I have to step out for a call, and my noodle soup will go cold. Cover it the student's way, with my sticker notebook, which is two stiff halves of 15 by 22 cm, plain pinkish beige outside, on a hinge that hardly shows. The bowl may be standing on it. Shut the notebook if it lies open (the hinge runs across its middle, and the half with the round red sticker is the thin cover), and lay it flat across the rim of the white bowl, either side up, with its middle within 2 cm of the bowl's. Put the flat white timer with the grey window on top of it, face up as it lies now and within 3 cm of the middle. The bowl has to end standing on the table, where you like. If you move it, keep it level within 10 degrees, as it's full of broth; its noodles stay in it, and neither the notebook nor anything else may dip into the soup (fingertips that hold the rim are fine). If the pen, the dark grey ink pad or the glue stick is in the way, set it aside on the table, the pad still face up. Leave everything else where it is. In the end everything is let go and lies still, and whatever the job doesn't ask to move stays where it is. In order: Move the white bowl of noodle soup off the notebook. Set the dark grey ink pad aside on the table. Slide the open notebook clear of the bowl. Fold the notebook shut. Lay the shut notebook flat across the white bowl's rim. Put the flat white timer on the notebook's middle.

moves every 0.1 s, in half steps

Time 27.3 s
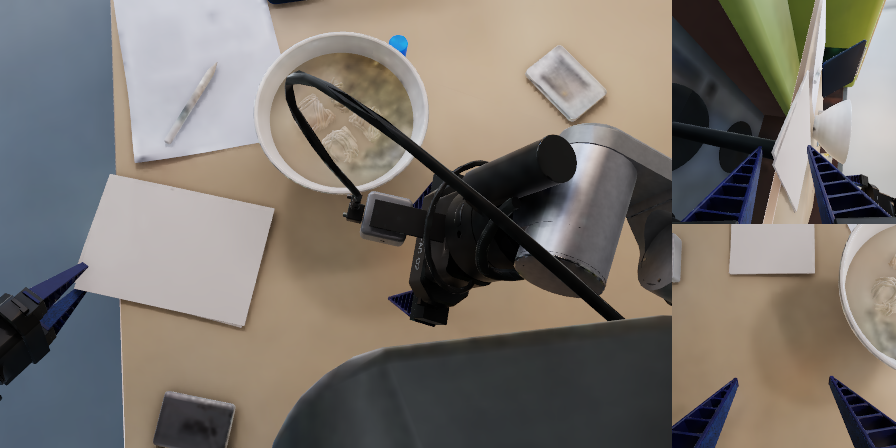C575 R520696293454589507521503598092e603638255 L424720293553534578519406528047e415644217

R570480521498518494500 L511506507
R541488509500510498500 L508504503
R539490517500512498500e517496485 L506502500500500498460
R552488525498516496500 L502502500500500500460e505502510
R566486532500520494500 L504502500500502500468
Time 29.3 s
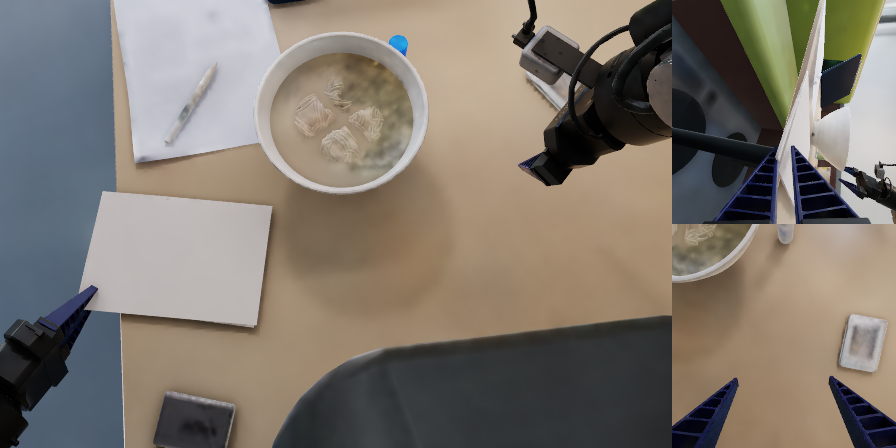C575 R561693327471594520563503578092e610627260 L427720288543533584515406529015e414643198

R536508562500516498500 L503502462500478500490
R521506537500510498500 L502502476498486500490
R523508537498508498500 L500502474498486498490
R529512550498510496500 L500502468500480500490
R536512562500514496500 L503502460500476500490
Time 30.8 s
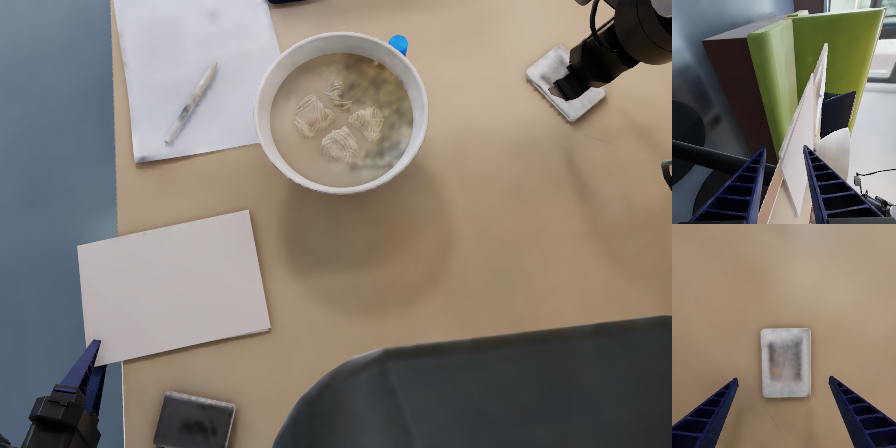C575 R578708356480595524577500564092e589622279 L429721270513534593505406534039e430642172

R503518508 L498492506
R500514504 L498496504
R500512504
R500510504
R500508502
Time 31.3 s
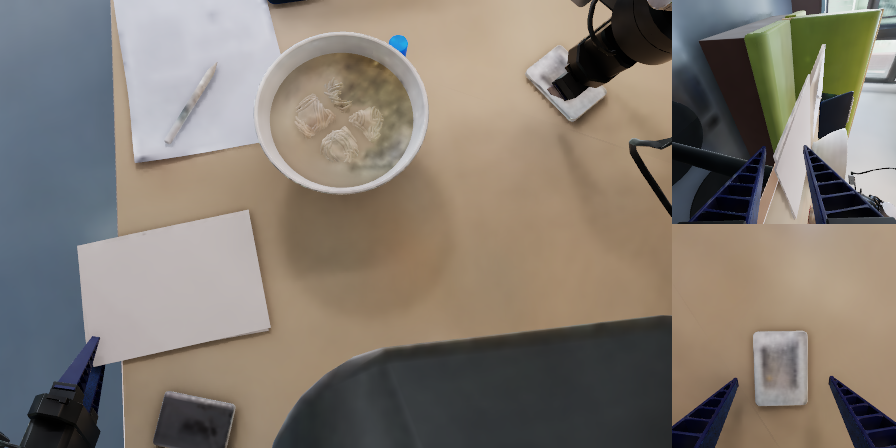C575 R579711358480595524577500564092e584619282 L429721271513533593504406533039e429642172

R498504500e483492509
Re488494507
Re490494505 L500500498500514500500
R496502498e490494505 L502498498500528500500
Re490494505 L498500496498532502500
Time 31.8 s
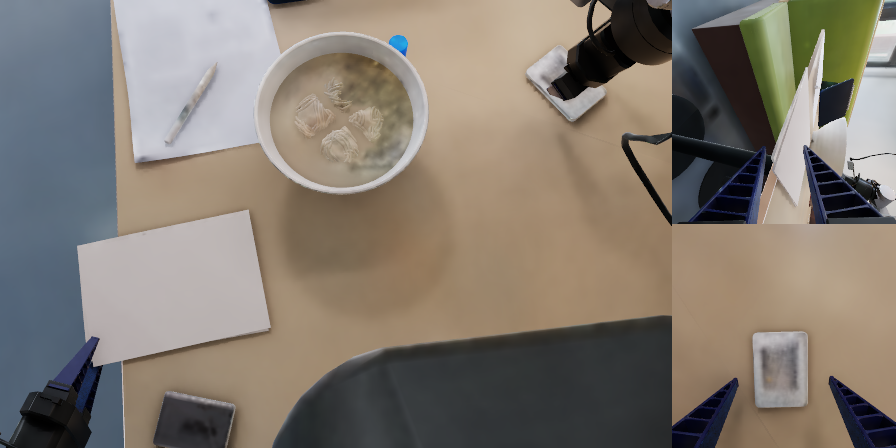C575 R578712358480595524577500563092e583619283 L429720271524533591508406532039e424641176

L502502496498532500500
L500504496498532500500
L498504496500532500500
L498502496500532502500
L496504496498532502500
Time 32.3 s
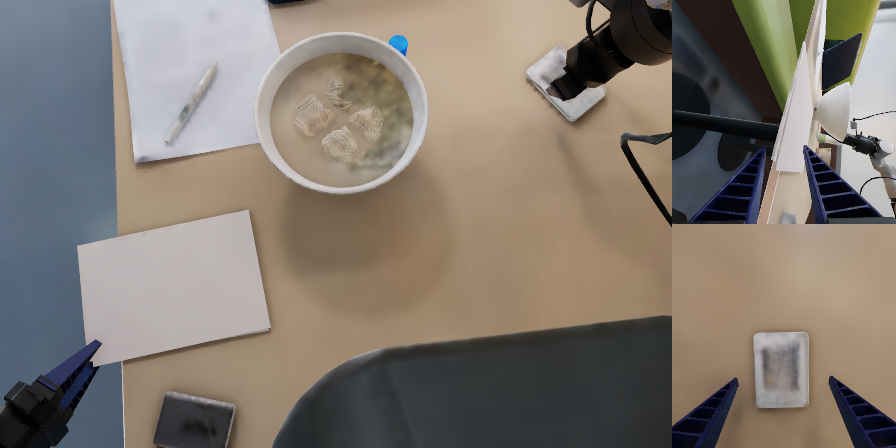C575 R578712358480595524577500564092e583619283 L430720270550532580517405528039e414640189

L496502498498518500500
L494504498
L500502496
hold
hold
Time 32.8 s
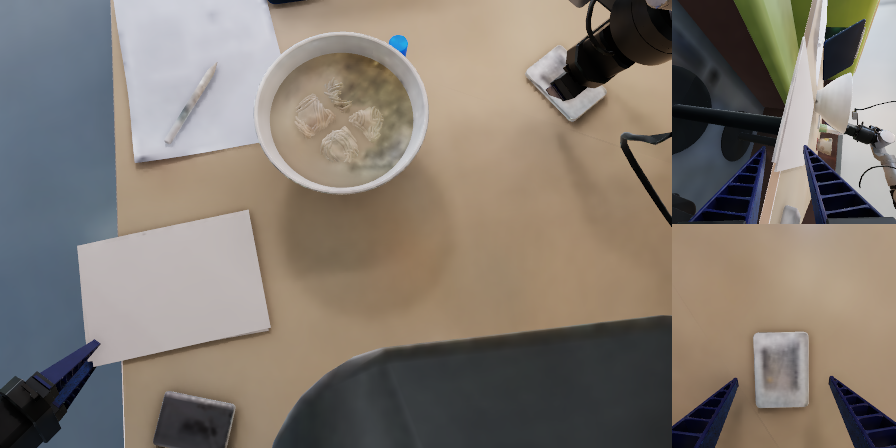C575 R578712358480595524577500564092e583619283 L429720270554533578518405527039e413641194

hold
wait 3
L506502504
L513504509
L511502507500500500461
L506500504500500500461
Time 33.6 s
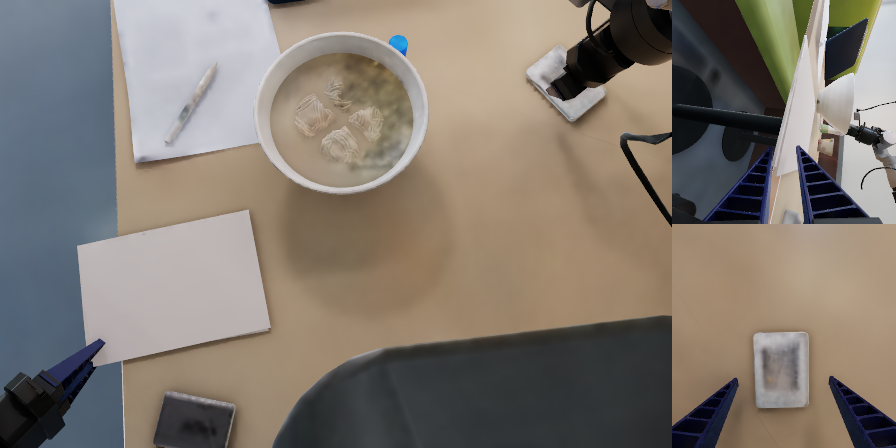C575 R578712358480595524577500564092e583619283 L430720271554533577519406528025e413641194

L502500502500500500476
L500502500500500500487
L500502500500500500487
L500502500500500500487
L500456500510500493490
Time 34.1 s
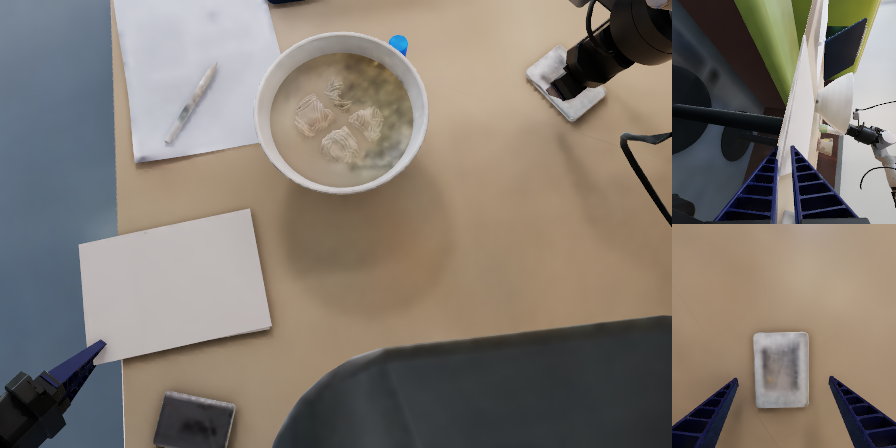C575 R578712358480595524577500564092e583619283 L431720271554533578518406527014e413641194

L500410500519500487490
L500388500525500484489
L502386500525500482492
L513390509525500482494
L523394518525498484494
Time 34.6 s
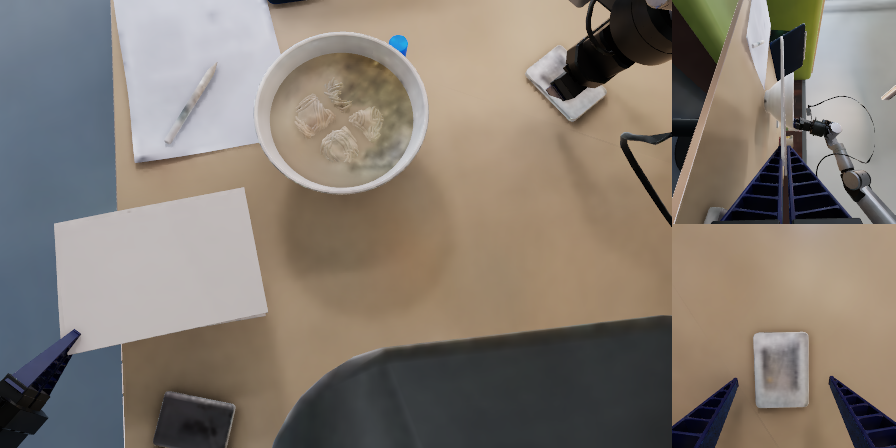C575 R578712358480595524577500564092e583619283 L432693272556508582504400507007e411635184

L542432531517496491494
L553470540508494495494
L561480542506494496494
L561486540504494498494
L561492540502494498494
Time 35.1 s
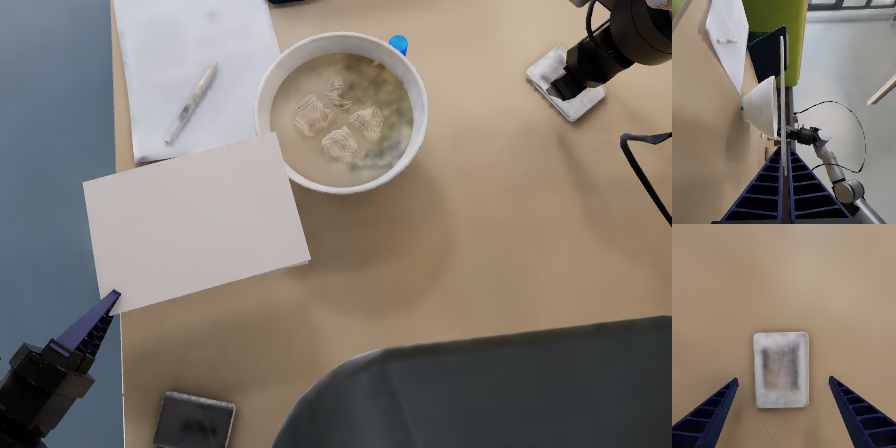C575 R578712358480595524577500564092e583619283 L444687282551502586501400502007e414636180

L563494542502494498494
L538492525
L538490527504496498494
L549496539502494500494
L565492544504494498494e525526514
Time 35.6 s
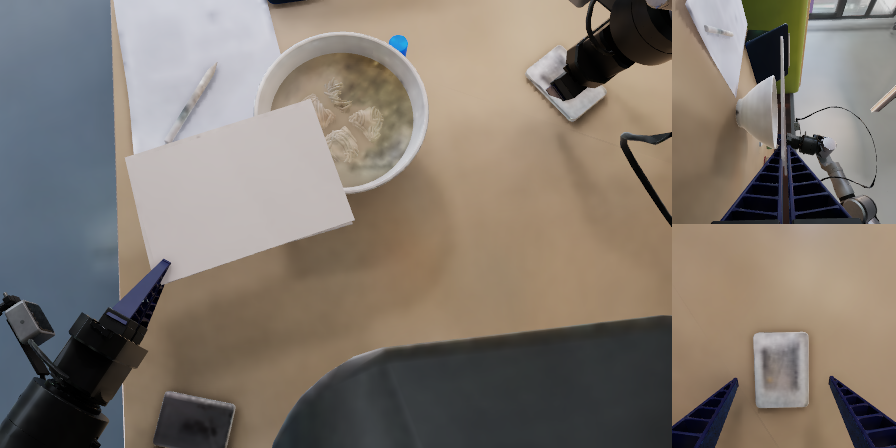C575 R578712358480595524577500564092e583619283 L457688291546502589501400502007e421642181

L538490527
L540492525502498498494
L549496539502494500494
L563490546504494498494
L536490528
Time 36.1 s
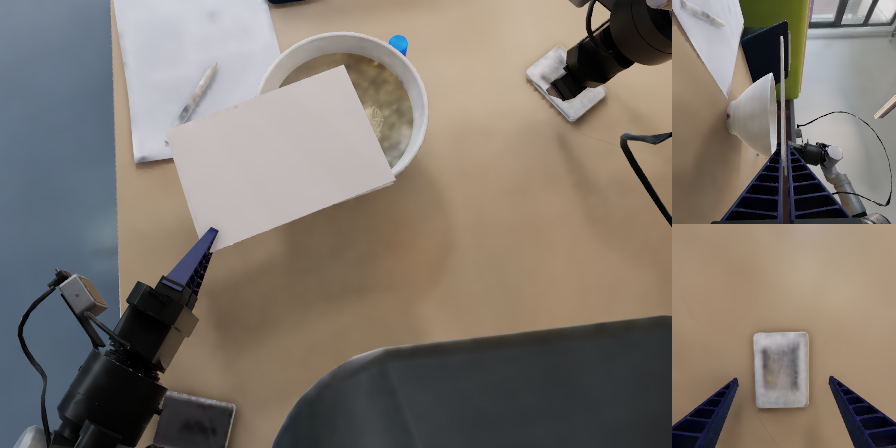C575 R578712358480595524577500564092e583619283 L469688299542502591500400502007e428647184

L536490528504496498494
L549496537502494500494
L557494540502494498494
L536492528
L530492522502498500494
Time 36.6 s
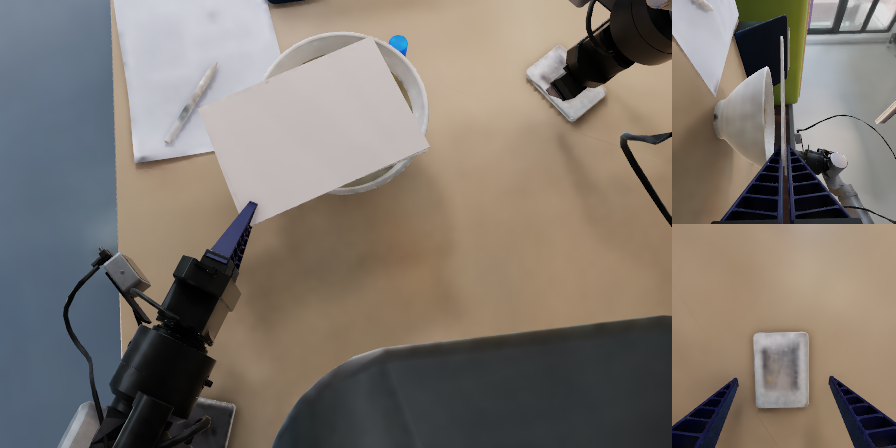C575 R578712358480595524577500564092e583619283 L479688306538501593500400502007e436652187

L528496522502496500494
L532494522
L523496518
L519494515502498500494
L515494513
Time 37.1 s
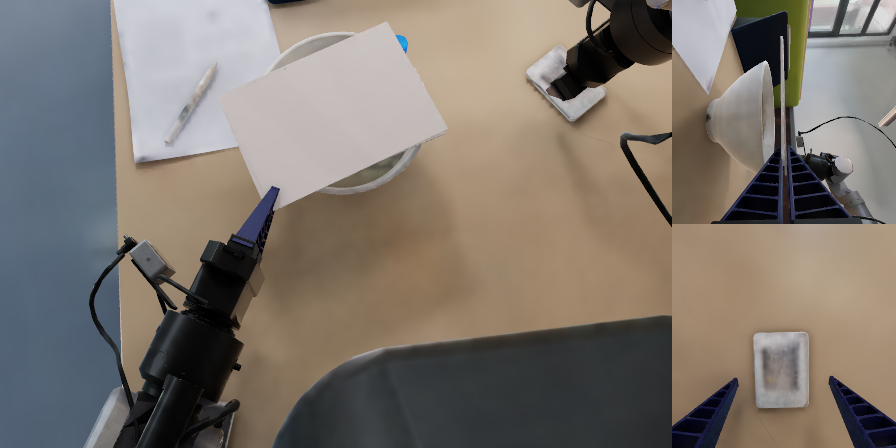C575 R578712358480595524577500564092e583619283 L485688311535501594500400502007e442655190

L513494509
L511496509
L511494509502498500494
L511494509
L511494509e499502508
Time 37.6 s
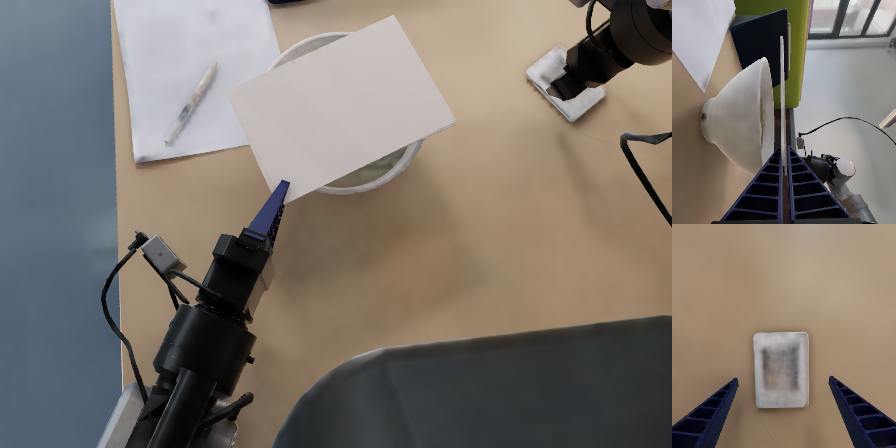C575 R578712358480595524577500564092e583619283 L487688313534501594500400502007e445656191

L506494506e493500509
L504494502
L500494502
L500494502
L500494502
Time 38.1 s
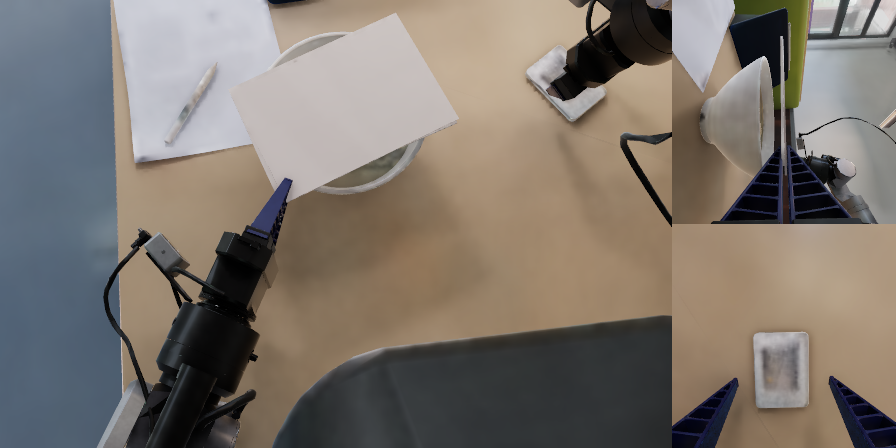C575 R578712358480595524577500564092e583620282 L488688313534501594500400501007e444656192

L500494502
hold
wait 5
R500506498507502508500
R500512496515502513500
R507524491511500507500 L500510500
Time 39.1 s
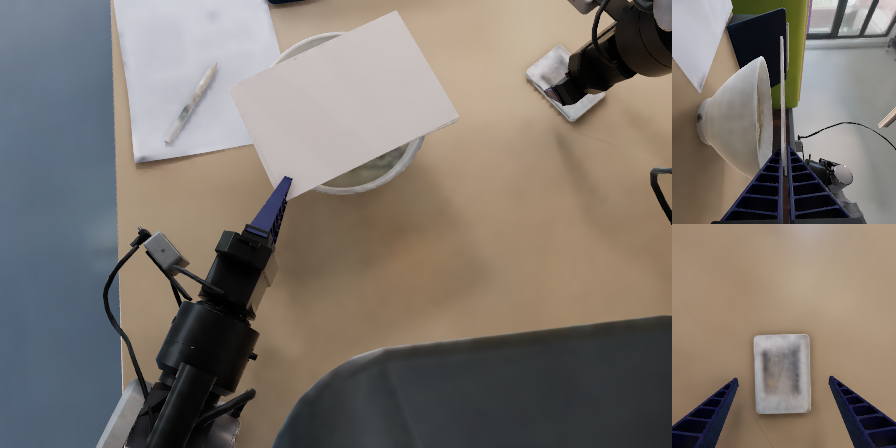C575 R578714357475592530578500563092e589624278 L488688314534501594500400501007e444656192

R500522496 L500518500
R498516500 L500522500
R500514502 L500516500
R500512502502502502500 L500514500
R500510500 L500514500
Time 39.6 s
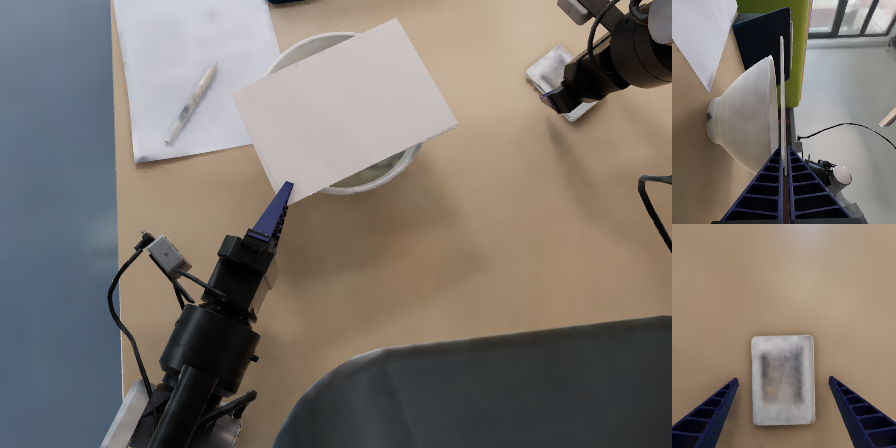C575 R578717358474591532577500563092e587625278 L488692313535501594500400501007e445656194

R504514496 L498512502
R502514498 L498512502
R500508500 L500510500
L500506500e492500507
Le490500505
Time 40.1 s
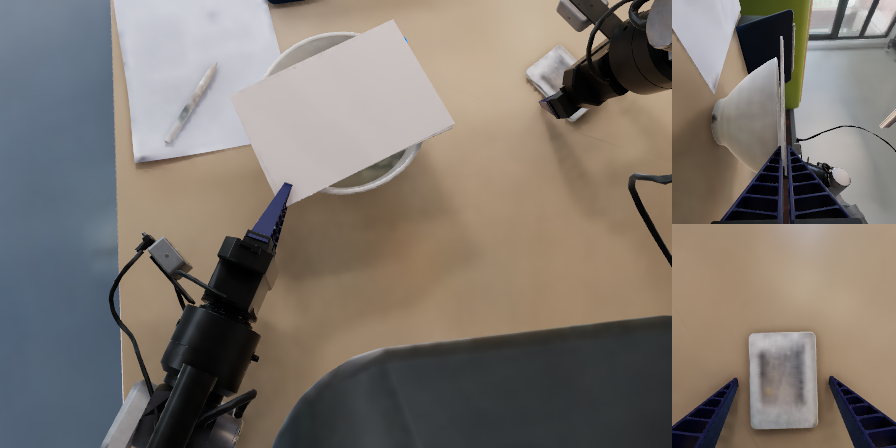C575 R578720357474591531578500563092e586625278 L488693314534500594500400500007e445657195

L502504500
L502504498
hold
hold
hold
hold
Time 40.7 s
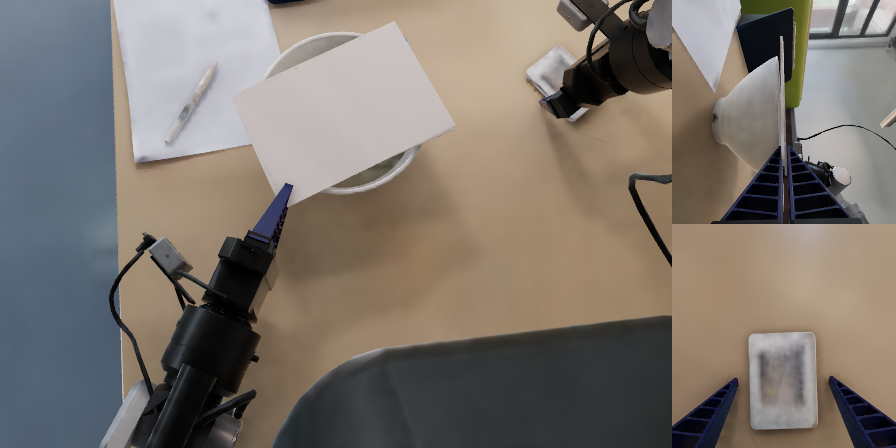C575 R578720357474591532578500563092e586625278 L488694313534501594500400501007e444656195

R500500500500500502461 L500502500500500500529
R500500500500500502461 L502500500500500500529
R500500502500500500475 L502500500500500500520
R500500502500500500490
R500500500500500500490
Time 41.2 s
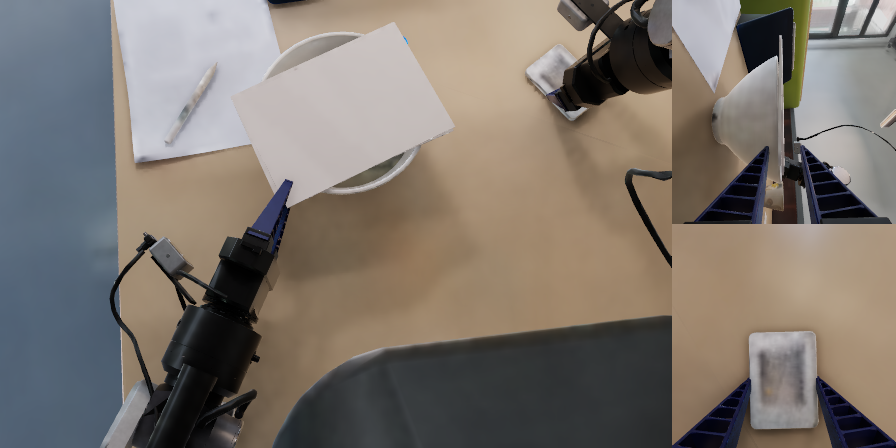C575 R578720357474591532578501563064e586625279 L488693313534500594500400500033e444656195

R500500500500500500490
hold
R496474496 L490502473
R484444495 L480502443
R480432495 L473502430
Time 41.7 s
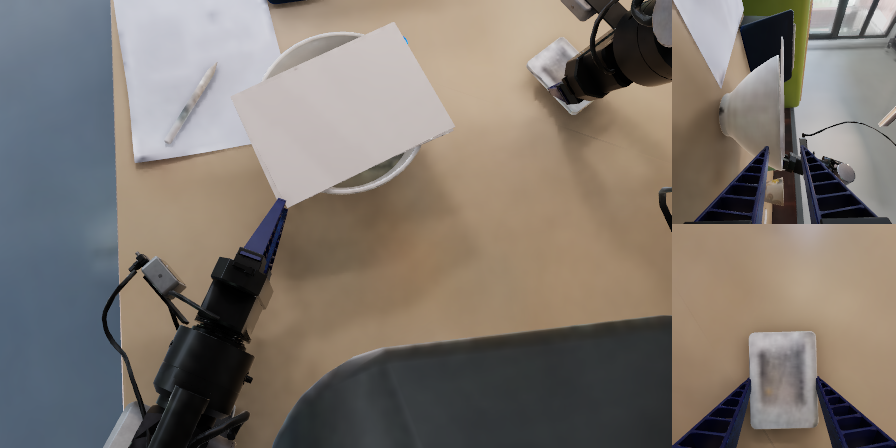C575 R576712357474591531578501562064e592626275 L485694306534501594500400501033e443655190

R476432494 L473500432
R478434494 L475500432
R478434494 L475500430
R488460497 L485500459
R486460497 L495500486
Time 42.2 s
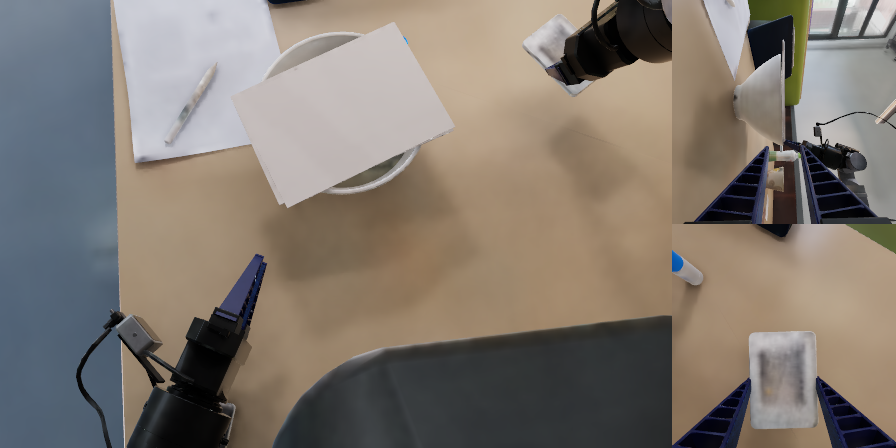C575 R571699356473591532578501563064e598625272 L480694292534501594500400501033e440650179

R479446491
R474434496
R459444493502504500490
R443456488502506500490
R439464486502504500490
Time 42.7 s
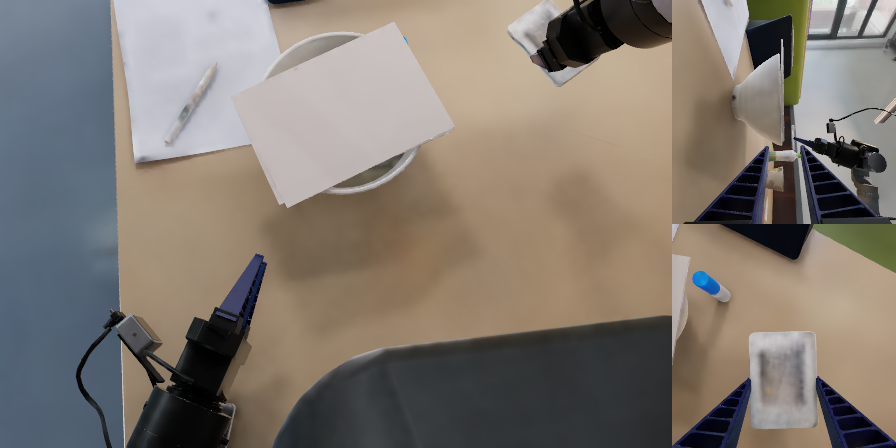C575 R562685353475591533580501559064e599624273 L480694292534501594500400501033e439650179

R435478482500506500490
R431490481500508500490
R426498479500508500490e464524502
R429498481500508500490e460524503 Le490498505
R427498481500510502490 Le490498505
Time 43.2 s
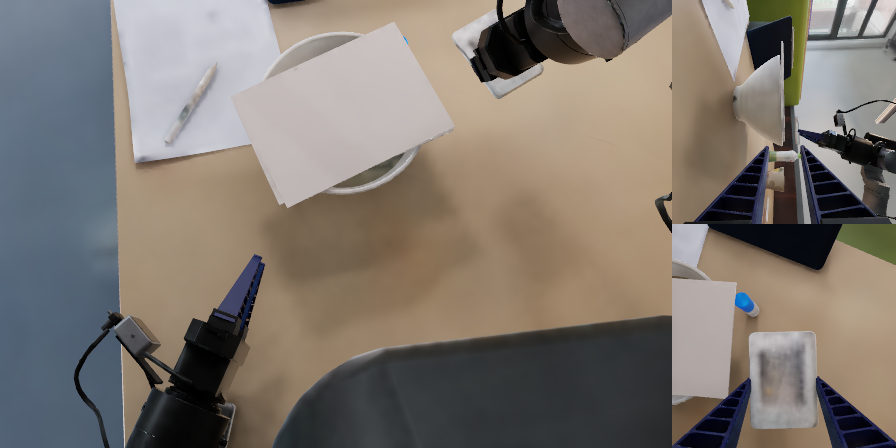C575 R545683348478591535586501551064e592628274 L480694292534501594500400501033e439649179

R431498481502510500490
R428498479500508500490
R428498479500508500490
R431498481502510500490
R429498481500510500490
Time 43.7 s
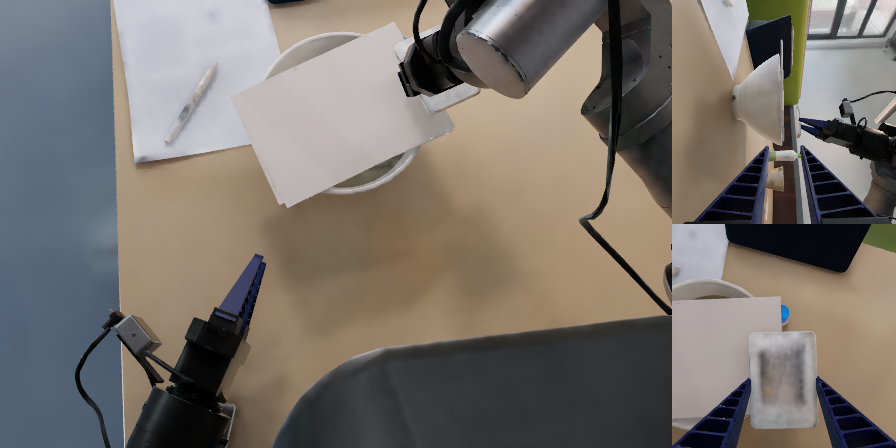C575 R527683343482591537591500542064e581631276 L480694292534500594500400501033e438650179

R429498481500508500490
R431498481500508500490
R432502479500510500490
R435502480500510500490
R443502482500508500490e463486513
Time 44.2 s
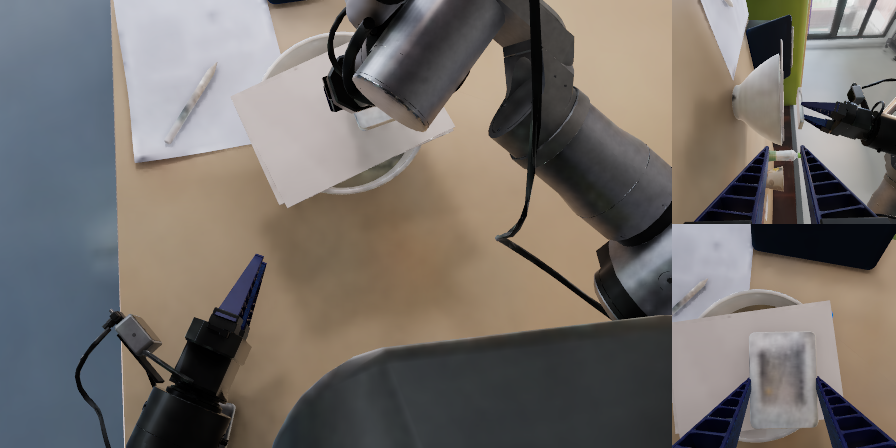C575 R510684338485591539594501534064e568632277 L480694292534501594500400501033e438650179

R459500489500506500490e479482515
R476512496
R484524495500502500490
R488526495
R490524495
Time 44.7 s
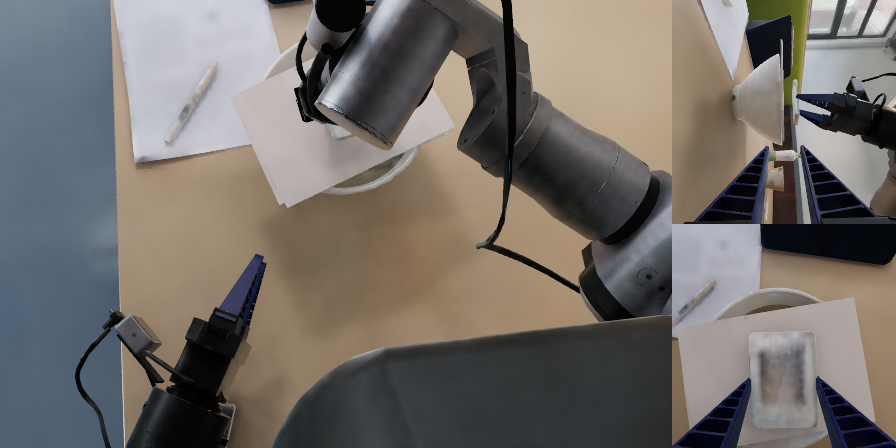C575 R504687337486591539595501531064e565630278 L480694292534501594500400501033e438649179

R492518495500502500490e498492506
R492516495e501488508
R496510502
R496510500500502498490
R494510498
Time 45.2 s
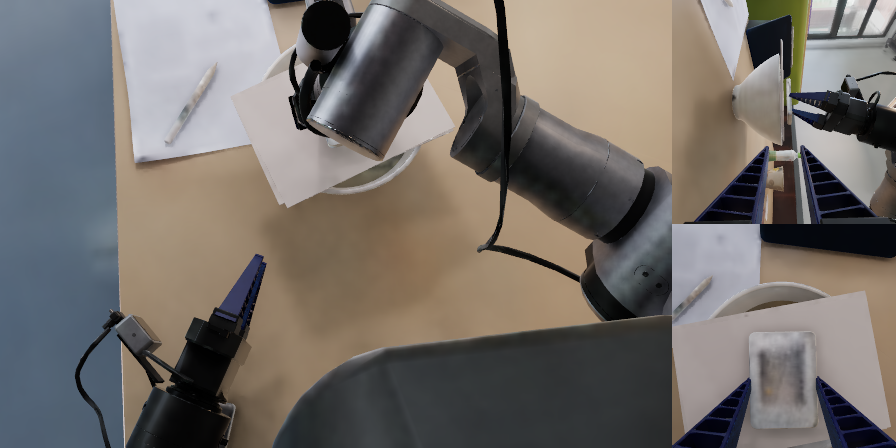C575 R503691336487591539595500530064e564630278 L480694292534501594500400501033e438649179

R492508497
R494506498
R496504500e502492506
Re504492506
hold
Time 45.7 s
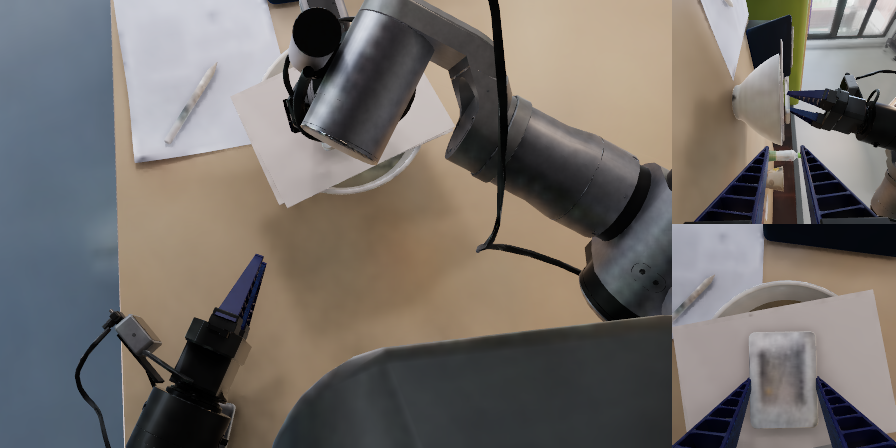C575 R502692336487591539595500530064e564629279 L480694292534501594500400501033e438649179

hold
hold
R502500500500500500522
R502500500500500500522
R500500500500500500514
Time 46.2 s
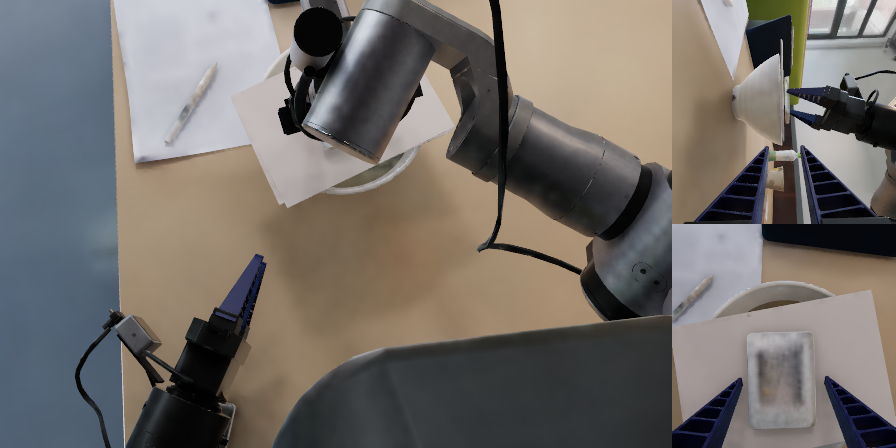C575 R502692336488591539595500530084e564629279 L480694292534501594500400501033e438649179

hold
hold
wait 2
R502462498
R506422498
R526410496
